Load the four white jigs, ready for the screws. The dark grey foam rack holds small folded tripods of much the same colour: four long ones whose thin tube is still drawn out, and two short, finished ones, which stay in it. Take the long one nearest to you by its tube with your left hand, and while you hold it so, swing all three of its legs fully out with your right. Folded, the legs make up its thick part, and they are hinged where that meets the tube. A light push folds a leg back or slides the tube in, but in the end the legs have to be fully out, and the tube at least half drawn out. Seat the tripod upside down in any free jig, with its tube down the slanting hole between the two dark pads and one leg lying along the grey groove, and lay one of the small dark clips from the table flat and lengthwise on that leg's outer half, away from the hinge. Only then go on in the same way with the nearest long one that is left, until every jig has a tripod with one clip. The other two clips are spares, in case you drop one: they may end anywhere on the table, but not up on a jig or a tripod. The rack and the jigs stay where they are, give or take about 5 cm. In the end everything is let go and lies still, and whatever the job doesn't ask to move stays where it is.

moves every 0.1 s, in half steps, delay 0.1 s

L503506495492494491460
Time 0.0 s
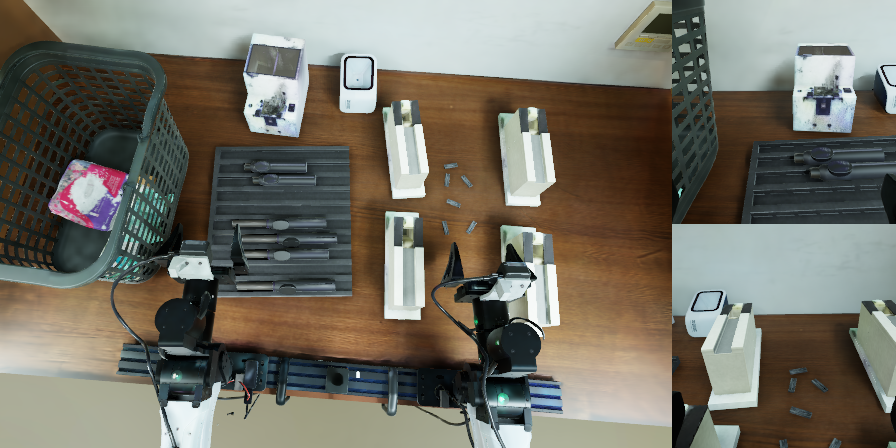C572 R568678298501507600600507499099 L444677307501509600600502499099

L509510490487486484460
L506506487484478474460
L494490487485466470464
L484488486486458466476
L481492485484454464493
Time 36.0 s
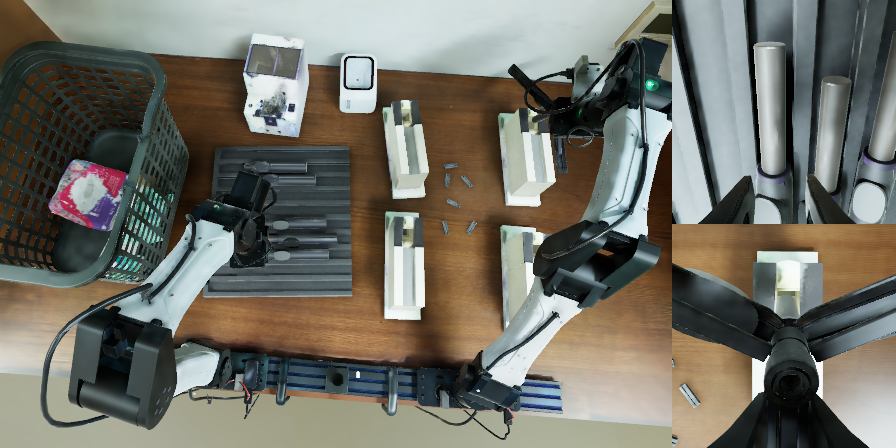C572 R613679360503591541600500494019 L461710303502600508499492600024

R504508499
R502506498
hold
hold
hold
hold
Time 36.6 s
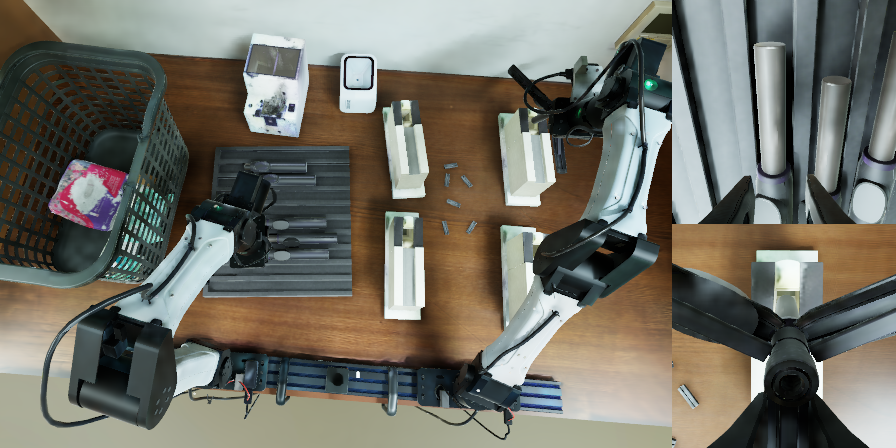C572 R613680361503592540600500494019 L461710303502600508499492600024

hold
hold
hold
hold
hold
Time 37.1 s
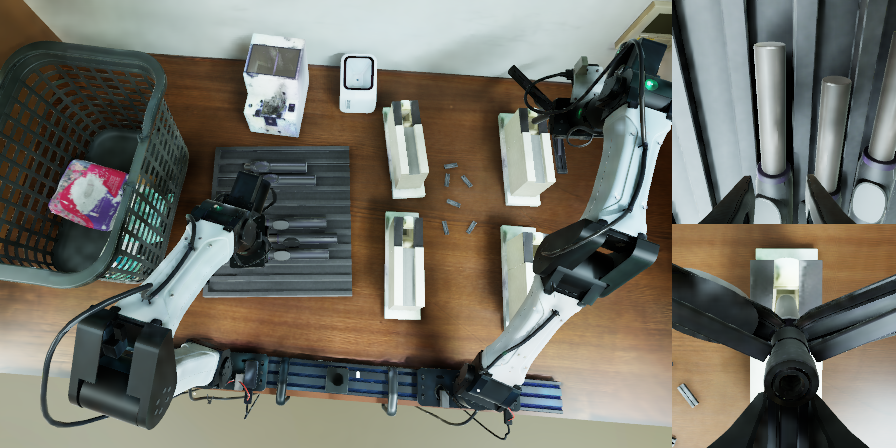C572 R613680360502592540600500494019 L461710303502600508499492600024

hold
R500506500
R500512502498500500490
R500522500496500503490
R502528502494500503490
R500524500
R500516502
R498504500
hold
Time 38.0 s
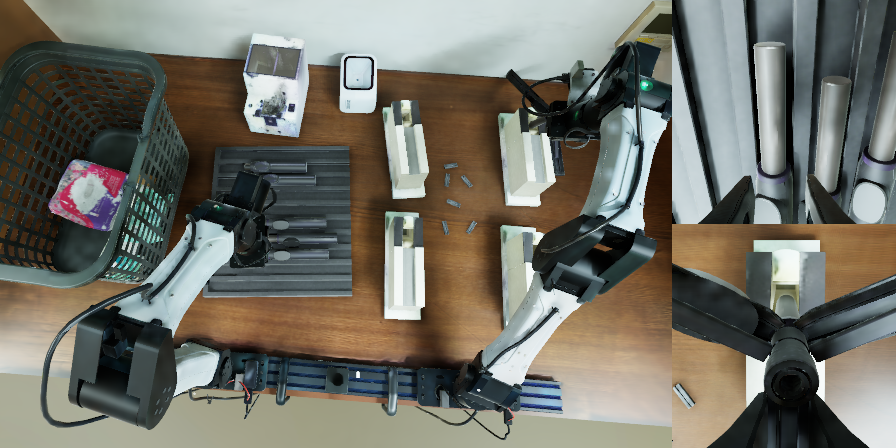C572 R613684361502593537600501493019 L461710303502600508499492600024

hold
R499506504
R499510508
R500512510
R500514510
R498514511
R498514511
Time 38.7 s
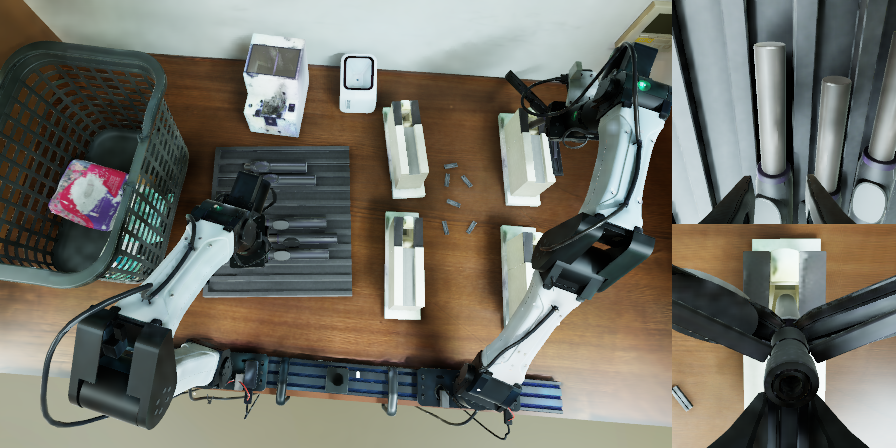C572 R614685361501593537600501493019 L461710303502600508499492600024

R497514509
R495514505
R494512503
R494512503
R494512501
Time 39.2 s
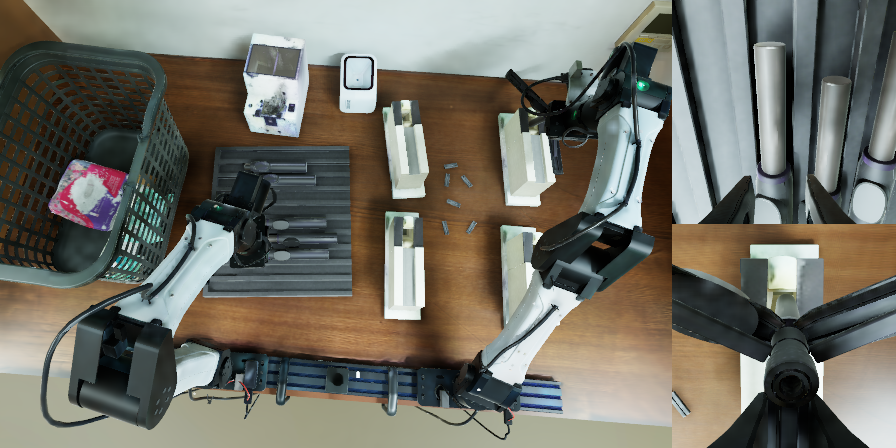C572 R614686362502593538600501493019 L461710303502600508499492600024

R494512501
R494512499
R496510499
R498504500
hold
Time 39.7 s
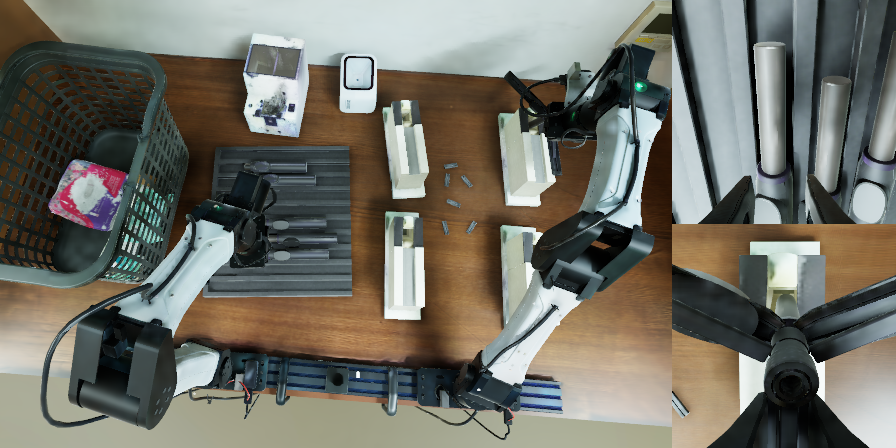C572 R614687362502593537600501493019 L461710303502600508499492600024

hold
R498508502
R499514504
R499518504
R497518505500500498490
R497520507
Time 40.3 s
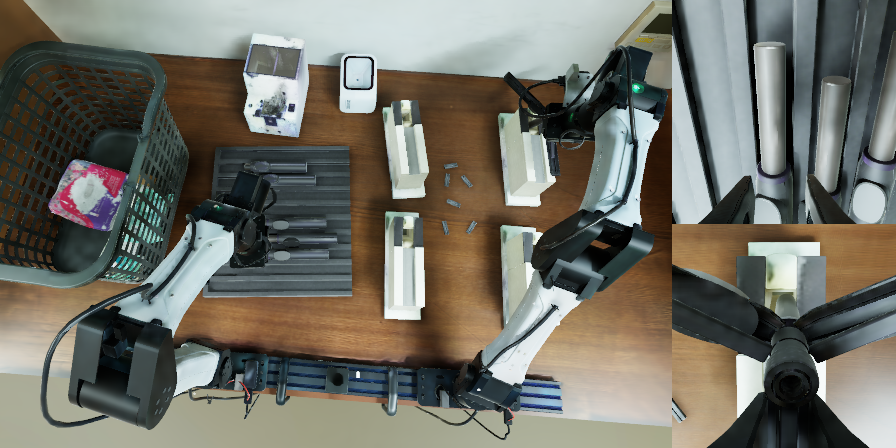C572 R614689363502592538600501493019 L461710303502600508499492600024

R497518505
R497512505
R495516507502498498490
R495520507
R494516503
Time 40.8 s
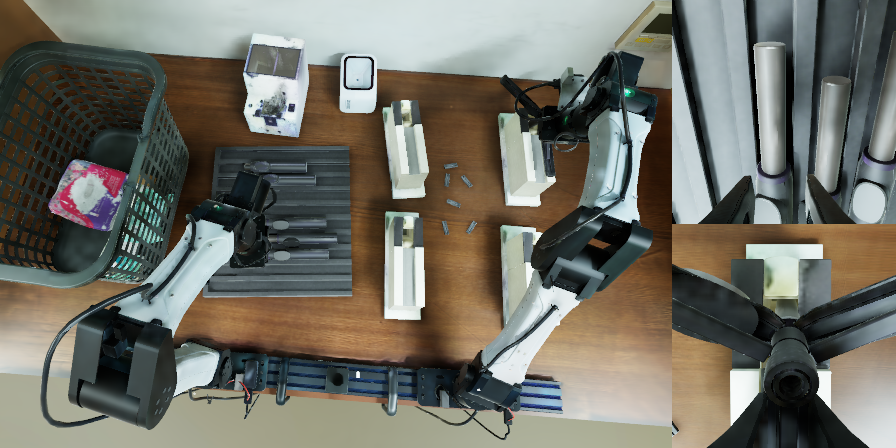C572 R614694364502592539600501494019 L461710303502600508499492600024

R495510505
R495512505
R495514507499498496490
R495516507
R495514505
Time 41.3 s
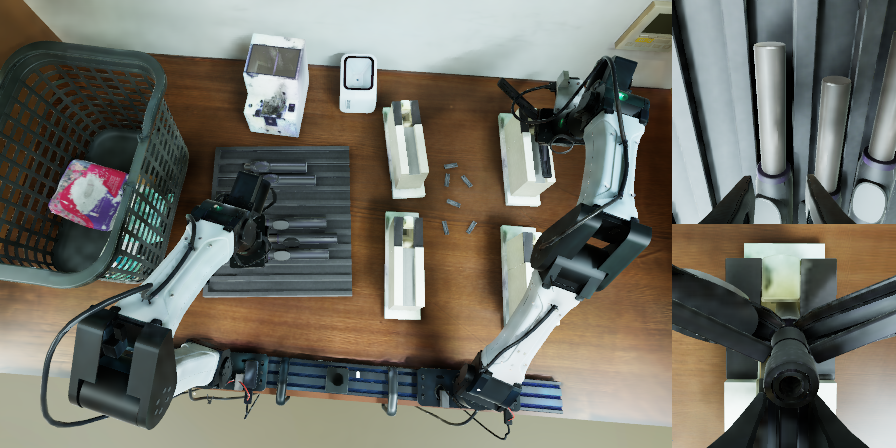C572 R614696365502592540600500494019 L461710303502600508499492600024

R495516505
R493518505
R495516505
R494512503
R494510501
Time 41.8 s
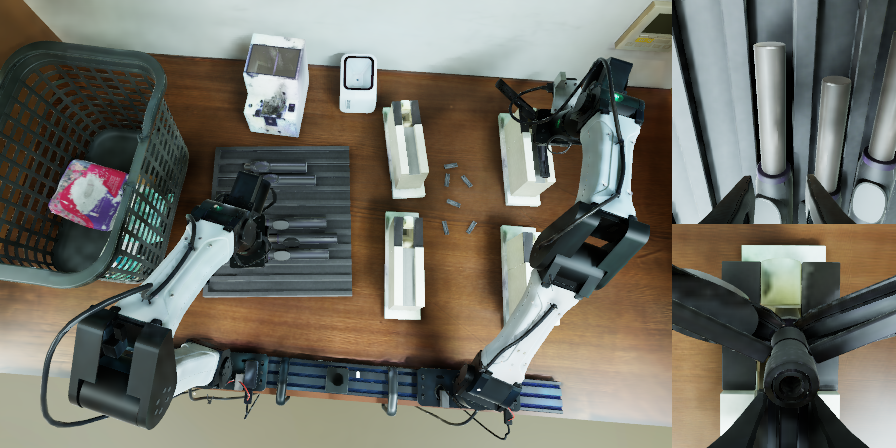C572 R614697366503592540600500494018 L461710303502600508499492600024

R494510501
R494510501
R494510501
R494510501
R494510501
R494510499
R494510499
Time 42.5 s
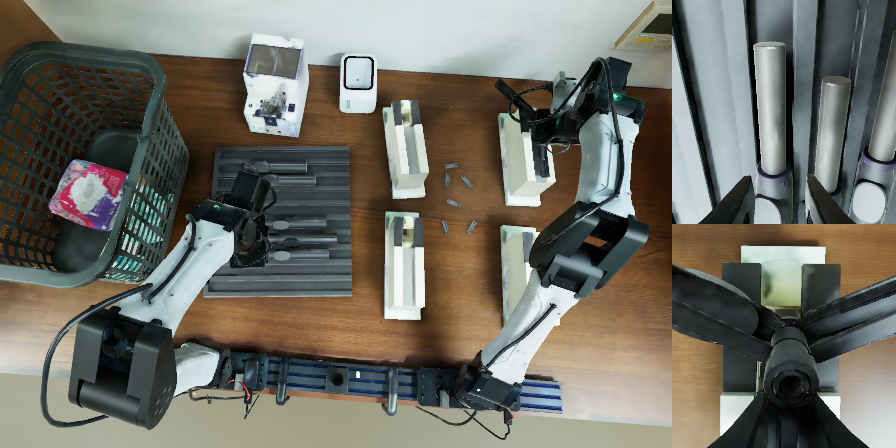C572 R614697366503592540600499494018 L461710303502600508499492600024

R496510499
R496510499
R496510499
R496510499
R496508499
R496508499
R496508499
R496508499
R496508499
R496508499
R496508499
R496508499500500500514
R498508498500500500514
R497508496500500502511
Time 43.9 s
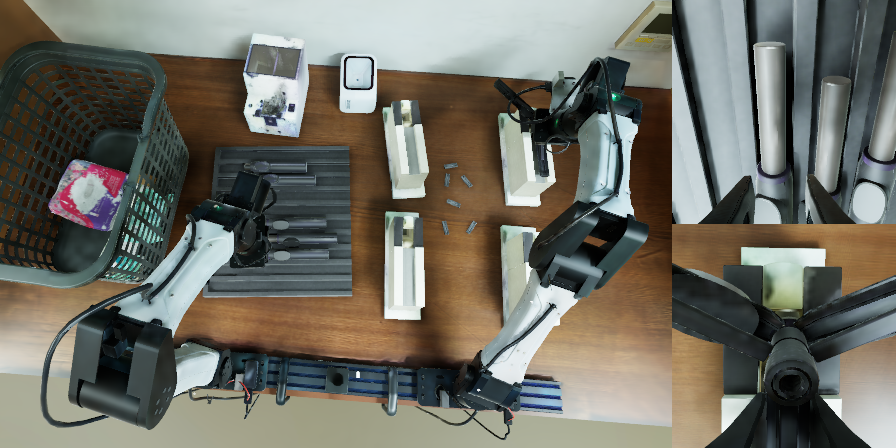C572 R615698367506591541600496494030 L461710303502600508499492600024

R489506494497498505500
R489506494497498505500
R491506493497498505500
R491484493501498504500
R491460493506498501500
R489428494509502503500
R489398492511508502500
R473394484512516502509
R457396487519522503509
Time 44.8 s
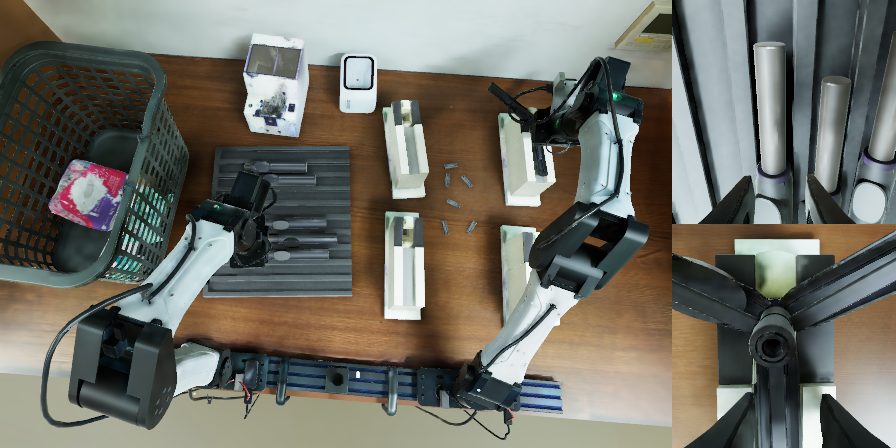C572 R613697364504593536600499491035 L461710303502600508499492600024

R452406477522526500505
R457416471522530496500
R462428464522532496500
R450442455518532499500
R467442473518526497500
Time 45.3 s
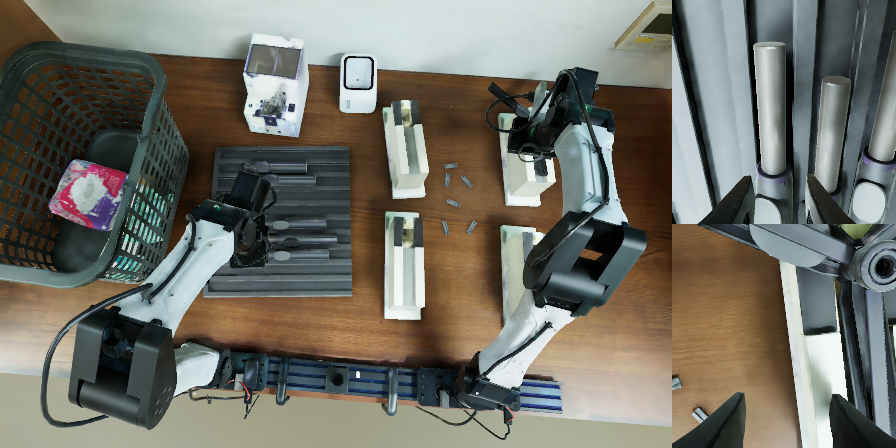C572 R599698358508592539598501478039 L461710303502600508499492600024

R472454468514526500500
R480452467520530497500
R489438469521528494500
R487436468521528494500
R488442465523530494500
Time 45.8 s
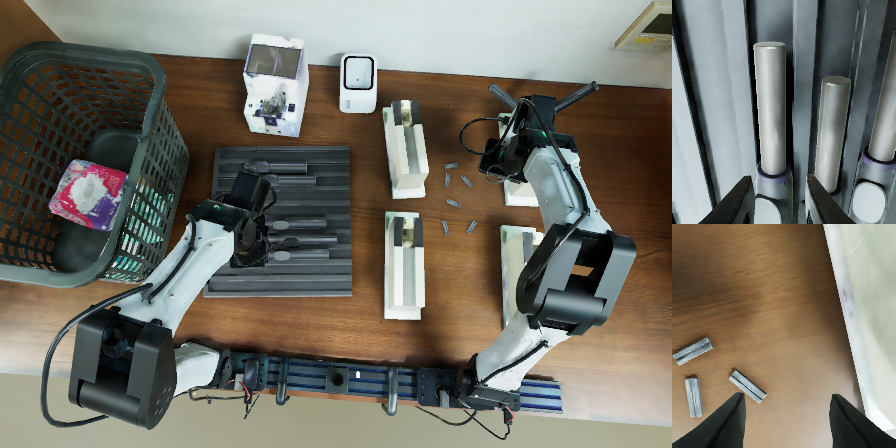C572 R589705349509593535595503467039 L461710303502600508499492600024

R494446464521530494500
R496450460521530494500
R499454456521532494500
R501452459521530494500
R501456459522530496500
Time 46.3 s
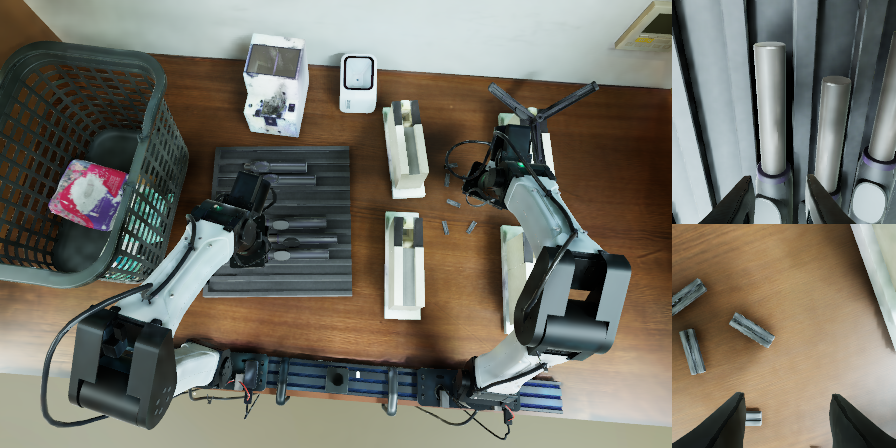C572 R583711336513594533589503455039 L461710303502600508499492600024

R503458459524530496500
R506460461522528496500
R510462472519526495500
R512462486519522495500
R513462494517518493500
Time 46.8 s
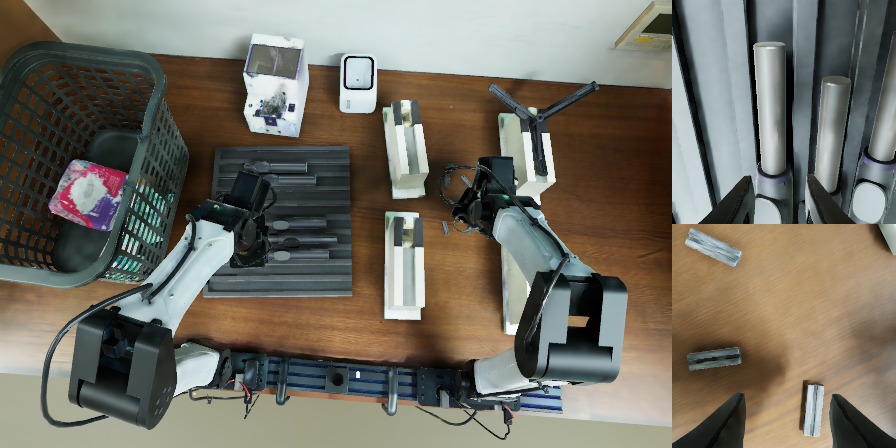C572 R579717324516594530583504444039 L461710303502600508499492600024

R514458502517516493500
R518450511521514493500
R519450517521512493500
R519450519519508493500
R518452521517508493500
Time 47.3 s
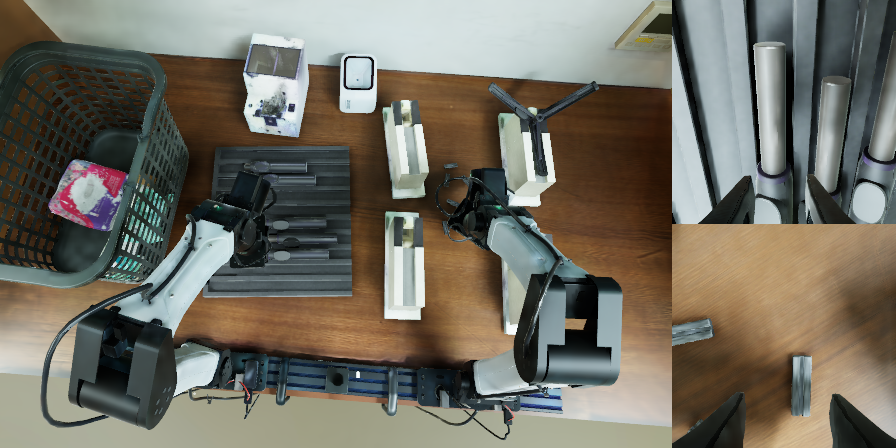C572 R579720320518594528580502440039 L461710303502600508499492600024

R518456521515506493500
R517462519515506493500
R517464519513506494500
R517464519513506494500
R518462521513506494500
